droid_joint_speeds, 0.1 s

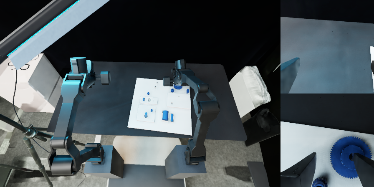R joints 5 113 78 -27 2 4, 470 -216 49, 47 0 -88, 1 -100 0, 45. L joints 0 69 74 -44 0 0, 352 252 284, 78 0 -63, 0 -100 0, 86. Camera -134 4 867, 54 2 -84, 0 -100 -2

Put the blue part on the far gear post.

[-0.03, 0.00, 0.01, -0.05, -0.01, -0.06, 0.46, 0.00, 0.00, 0.00, 0.00, 0.00, 0.00, 0.00]
